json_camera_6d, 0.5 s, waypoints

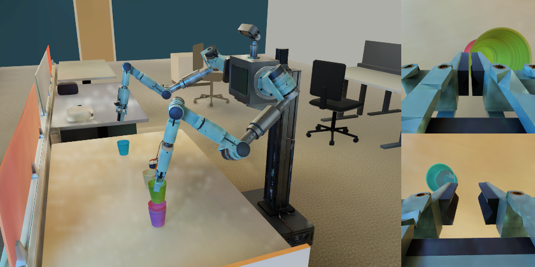R -507 -90 2231, -15 98 11, -59 -18 78, 25. L -173 213 1409, -26 87 41, -7 -44 89, 3. Base. Head 0 51. Camera 884, 0 -94 -34
{"right": {"position": [-0.507, -0.090, 2.231], "rotation": [-0.789, -0.055, -0.612, -0.595, -0.183, 0.783], "gripper": 0.025}, "left": {"position": [-0.173, 0.213, 1.409], "rotation": [-0.964, -0.203, -0.170, -0.065, -0.441, 0.895], "gripper": 0.003}, "base": [0.000, 0.000, 0.000], "head": [0.000, 0.890]}

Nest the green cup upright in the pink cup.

{"right": {"position": [-0.507, -0.090, 2.231], "rotation": [-0.789, -0.054, -0.612, -0.595, -0.184, 0.783], "gripper": 0.026}, "left": {"position": [-0.175, 0.231, 1.416], "rotation": [-0.962, -0.211, -0.170, -0.061, -0.443, 0.895], "gripper": 0.000}, "base": [0.000, 0.000, 0.000], "head": [0.000, 0.890]}
